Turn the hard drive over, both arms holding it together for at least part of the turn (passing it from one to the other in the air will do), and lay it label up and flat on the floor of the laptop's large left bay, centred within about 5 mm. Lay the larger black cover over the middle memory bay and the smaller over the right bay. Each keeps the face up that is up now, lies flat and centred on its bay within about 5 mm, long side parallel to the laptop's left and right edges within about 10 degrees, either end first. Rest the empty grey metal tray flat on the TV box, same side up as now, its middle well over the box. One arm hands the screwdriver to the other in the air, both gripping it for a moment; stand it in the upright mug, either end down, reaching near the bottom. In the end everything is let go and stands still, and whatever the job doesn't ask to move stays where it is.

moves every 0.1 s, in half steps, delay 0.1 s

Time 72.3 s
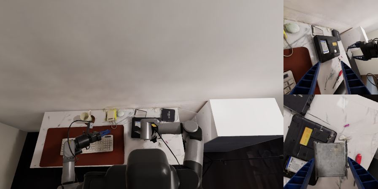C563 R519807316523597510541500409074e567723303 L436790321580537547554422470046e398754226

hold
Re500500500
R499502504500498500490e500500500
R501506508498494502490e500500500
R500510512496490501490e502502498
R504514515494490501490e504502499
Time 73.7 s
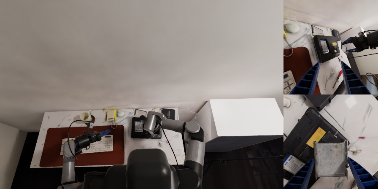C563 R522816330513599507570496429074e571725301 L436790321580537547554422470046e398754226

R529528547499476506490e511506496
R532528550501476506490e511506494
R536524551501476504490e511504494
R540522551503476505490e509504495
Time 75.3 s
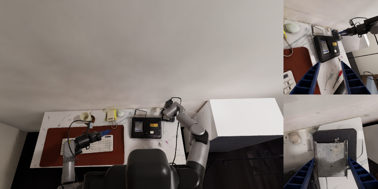C563 R554828366502597525599501486074e577727298 L436790321580537547554422470046e398754226

R515504507e500502498
R508504501e498502500
hold
hold
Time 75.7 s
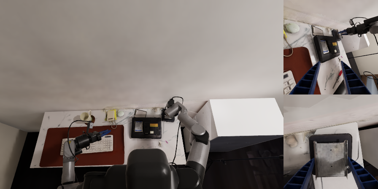C563 R556829367502597526599501488074e578727298 L436790321580537547554422470046e398754226

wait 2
R502512498
R505524497
R503526494
R501520496
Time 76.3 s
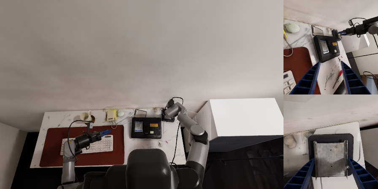C563 R556832367502597526599501488074e576729298 L436790321580537547554422470046e398754226

R500512498
R502510498
R500506498
hold
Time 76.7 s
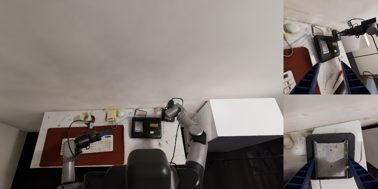C563 R556834367502597526599501488074e575730297 L436790321580537547554422470046e398754226

R500500500500500498514
R500500500500498498509
R498500500500498500506
hold
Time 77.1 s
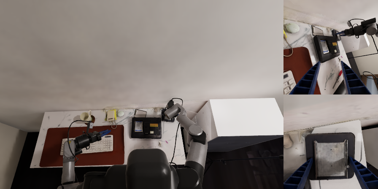C563 R556834367502597526599501489083e575730297 L436790321580537547554422470046e398754226

hold
hold
R500486500
R500474500
R492452485500500500478
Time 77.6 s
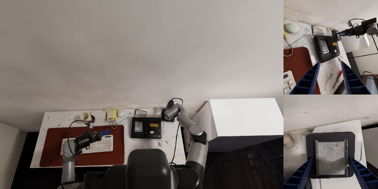C563 R556832366502597526599501488083e578728297 L436790321580537547554422470046e398754226

R483436467500500500478
R477428456500496500488
R477428454
R486456473
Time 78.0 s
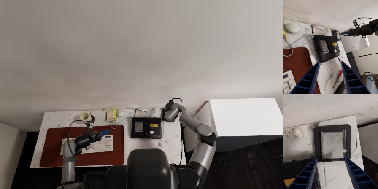C563 R553818358502597525599501487061e586721296 L436790321580537547554422470046e398754226

R495486493
hold
hold
R497504493498496498500e496502501
R485518469493482493500e489510502
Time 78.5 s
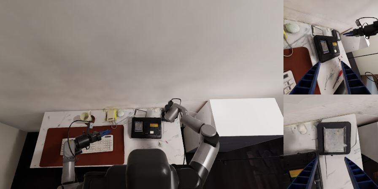C563 R552817357502597525599500489061e588719296 L436790321580537547554422470046e398754226

R464536435486460486500e481522503
R450550402479442480500e473534504
R440558376473428479500e467542501
R437556359471418479500e464546498
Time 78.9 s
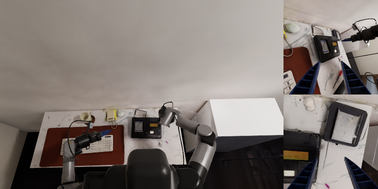C563 R544825341508599515595488529061e583725296 L436790321580537547554422470046e398754226

R436548349473410479500e458550495
R435536347473402479500e455552492
R436526351472400483500e451554490
R438514360476402488500e452552486
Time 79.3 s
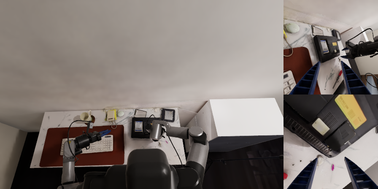C563 R531832312517598505551487585061e575734295 L436790321580537547554422470046e398754226

R446504373480408488500e454548482
R450496386483416491500e454544482
R455490405487426496500e461536481
R464488423488438498500e468530483
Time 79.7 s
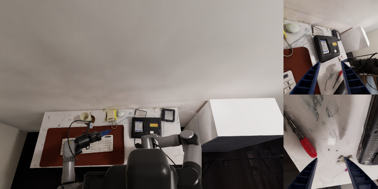C563 R521831290521598505491496600061e567742292 L436790321580537547554422470046e398754226

R473488443492456499500e476522486
R484492465496474499500e483514491
R493498483498490500500e490506496
R499502494
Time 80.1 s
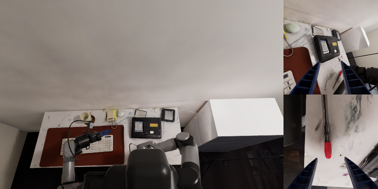C563 R517829283520598506470500595061e563746290 L436790321580537547554422470046e398754226

hold
hold
hold
R503512494498498500488
R503524494500498500488
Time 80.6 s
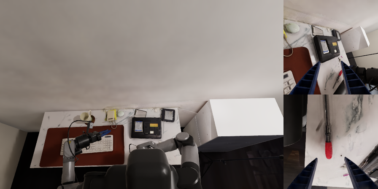C563 R517830282520598506470500595056e563746290 L436790321580537547554422470046e398754226

R505530493500500498493
R506528491e488492508
R503528494500500500493e488490512
R501528506502498500493
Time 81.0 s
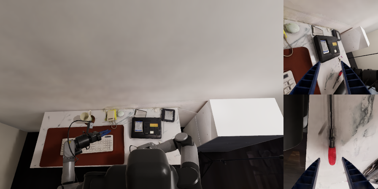C563 R518836281520598506470500595046e562746290 L436790321580537547554422470046e398754226

R501530504
R502518500
R503514496
R498514498
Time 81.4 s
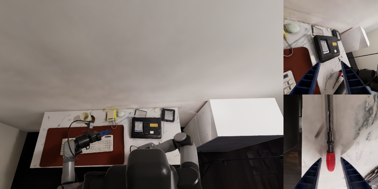C563 R518840282520598507470500595043e561746290 L436790321580537547554422470046e398754226

R500510498498500500460e491498503
R500504498500500500460
R499500504502500498473
R500500502500498500480
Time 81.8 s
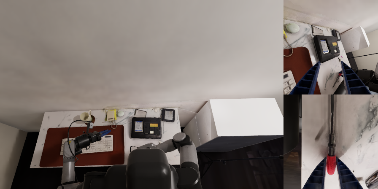C563 R518841281520598506470500595021e560746290 L436790321580537547554422470046e398754226

R500500502500500500480
R500500502500500500480
R500480502
R500460502
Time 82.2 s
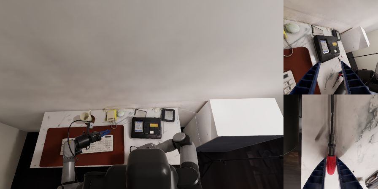C563 R519840281521598506469501595021e560746291 L436790321580537547554422470046e398754226

R489450514
R482450525
R484468522
R492488509e492484513
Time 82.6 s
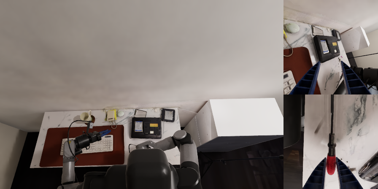C563 R516831284520598506470500595021e560742293 L436790321580537547554422470046e398754226

Re494490509
hold
hold
hold
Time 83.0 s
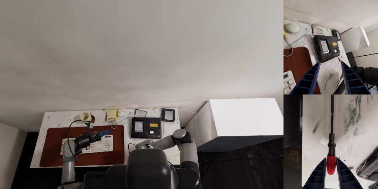C563 R516831284520598506470500595021e560742294 L436790321580537547554422470046e398754226

R480502497501506508490e507506495
R434504495501524533490e525520482
R382498502500546561490e551536462
R357476533501566579490e571546441
R363444576503578588490e582550425
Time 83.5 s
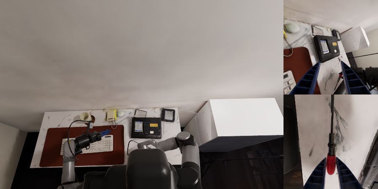C563 R494830287483598508500492600021e568747287 L436790321580537547554422470046e398754226

R405416620510582587490e586544411
R462400644515578578490e583534406
R513400638518566564490e572522411
R540418612517550545490e557510426
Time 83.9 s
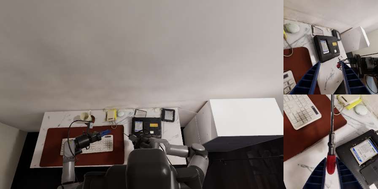C563 R482810315444573539555498583021e582753272 L436790321580537547554422470046e398754226

R537450567512530524490e534504453
R518482523505512509490e514502480
R504496503
hold
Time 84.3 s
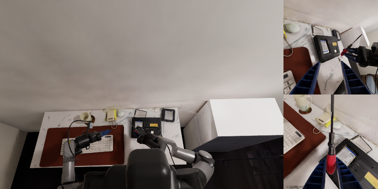C563 R486803323442565550566500576021e588754264 L436790321580537547554422470046e398755226

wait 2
L518508501504504503500e506504501
L562520504512510514500e518516503
L618522510525518522500e532526503
L658504513536524524500e540532505
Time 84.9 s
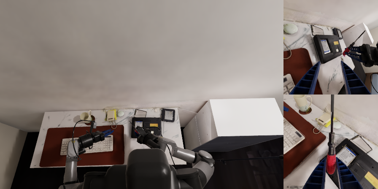C563 R486803323442565550566500575021e588754264 L447793323579541546560431460046e401757226

L667476510545524522500e544532505
L647452509546520516500e540528505
L599456503531512507500e528518503
L542478501514506500500e512508502
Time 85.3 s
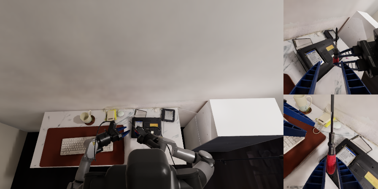C563 R486803324442565550566500575021e588754264 L475787324580538547560453435046e407762227

L510496500
hold
hold
hold
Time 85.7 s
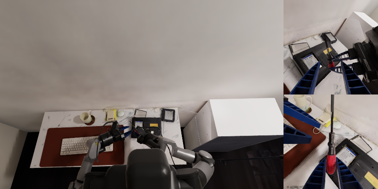C563 R486803324442565550566500575021e588754264 L476787324580537547559454434046e409763227

L507502505498500500490
L510504510496500497490
L512504510496500497494
L511506508
L509506508496500497500
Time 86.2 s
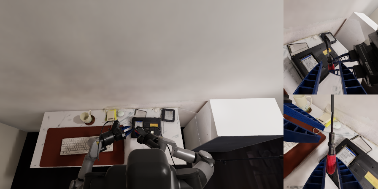C563 R486803324442565550566500575021e588754264 L478788326581537546559452435036e409763229

L509504510
L509502508
L507504505498502498500
L505504505
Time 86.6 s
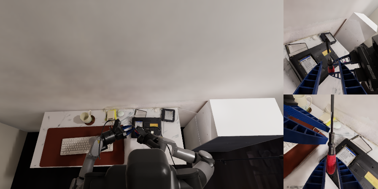C563 R486803324442565550566500575021e588754264 L480788328581537545558450436036e410764231

L507502505
L508502503498500500500
L505504505
L505504505
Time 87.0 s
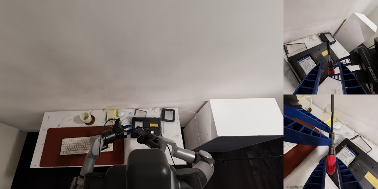C563 R486803324442565550566500575021e588754264 L481789328582537544558449436036e411764233

L507502505
L508502503
L508502503
L506504503
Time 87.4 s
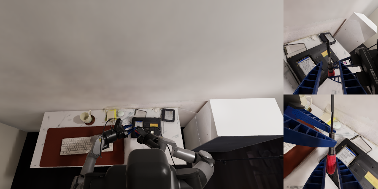C563 R486803324442565550566500575021e588754264 L482790329582537544558449436036e412765234

L505504505
L505502505
L504500503500500500464
L502500500500500500464
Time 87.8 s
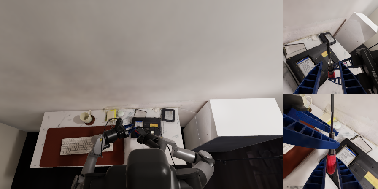C563 R486803324442565550566500575021e588754264 L483790330582537544558449436022e412765234

L500500500500500500478
L500500500500500500488
L500500500500500500488
L500500500500500500488
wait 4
R500500500500500500522
R500500500500500500522
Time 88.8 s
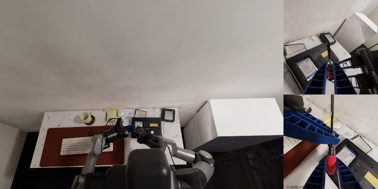C563 R486803324442565550566500575024e588754264 L483790330582537544558449436013e412765234

R500500500500500500518
hold
hold
hold
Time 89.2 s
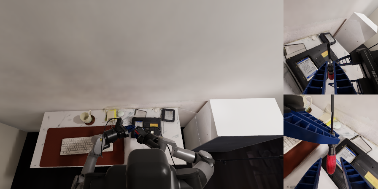C563 R486803324442565550566500575042e589754264 L483790330582537544558449436013e412765234

hold
R521478481500500500519
R541456464500500500519
R531472473500500500510
R512494490
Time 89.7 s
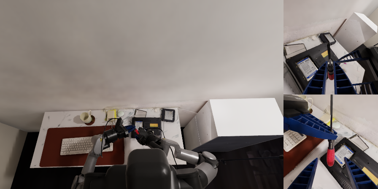C563 R491797319442564550566500576060e593752262 L483790330582537544558449436013e412765234

R503502496
hold
hold
R502504498
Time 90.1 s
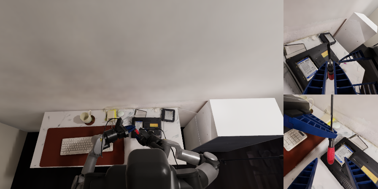C563 R491798319442564550566500575060e594752262 L483790330582537544558449436013e411765234

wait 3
L475510516501494504490e496498501
L401532560504478515490e481490505
L299548608507456530490e460478511
L208542633513440541490e445466515
L306518579509462528490e464476510
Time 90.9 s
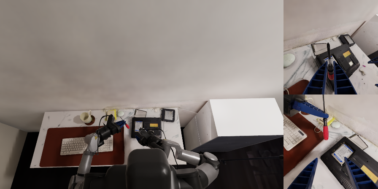C563 R492798319442564550566500575060e594752262 L447798348559547566581464453013e406762236

L280498566511460530490e464474510
L198478573516446539490e453462514
L271476548511460528490e464470510
L307460524510466524490e472474509
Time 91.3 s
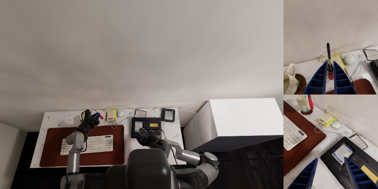C563 R492798319442564550566500575060e594752262 L400796360526550583596486477013e398755238

L289450515511462528490e470472509
L318448508512468524490e473474506
L433476503505488509490e489490504
L486494502
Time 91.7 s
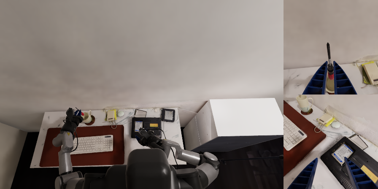C563 R492798319442564550566500575060e594752262 L370789361503547588600500496013e394752239

L498496502
hold
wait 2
L500502500e500500502
L500514502500502500490e503502507
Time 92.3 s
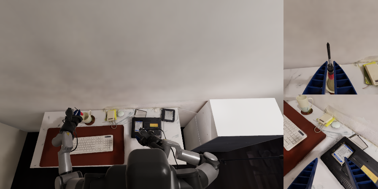C563 R492798319442564550566500575060e594752262 L370788362503547588600501496013e394752240

L499532504e508506512
L501546504501502496490e513512516
L503558505e517514521
L504564503e518514523
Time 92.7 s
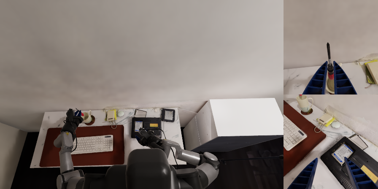C563 R492798319442564550566500575060e594752262 L369797362505546588600500494013e396753242

L508566503e520514524
L508566501e520514524
L508564499e520512524
L507556497500498500490e517510521
